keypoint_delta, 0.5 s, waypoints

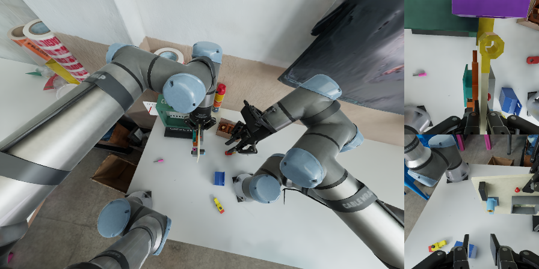R 144 450 136, -56 78 -28, -14 24 96, 33. L 22 491 213, -2 96 -28, 100 2 0, 8. Camera 762, 7 92 38, 100 -7 0

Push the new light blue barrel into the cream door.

R500500500500499496499501504 L499508500492499499507500499
